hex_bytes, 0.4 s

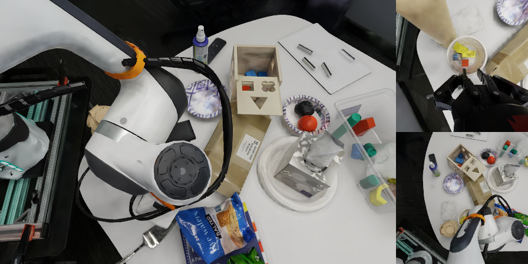R -66 622 178, -15 96 24, 95 7 31, 38. Camera 739, 0 89 45, 100 0 0

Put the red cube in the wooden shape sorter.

7C47F5888800800800909
